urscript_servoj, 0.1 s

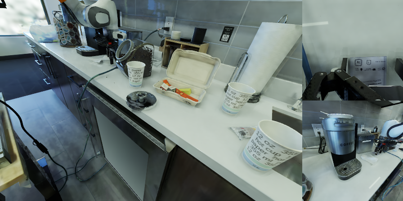R joints 4 29 -2 -106 -1 138 8, 657 30 12, 5 0 -100, 8 100 0, 79. Camera 206 -686 302, 64 53 -56, 68 -73 9
servoj([0.0724, 0.5112, -0.0297, -1.8417, -0.0177, 2.4052, 0.1316])
rq_move(28)

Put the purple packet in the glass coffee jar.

servoj([0.0614, 0.5512, -0.0234, -1.7961, -0.0109, 2.4019, 0.1073])
rq_move(29)
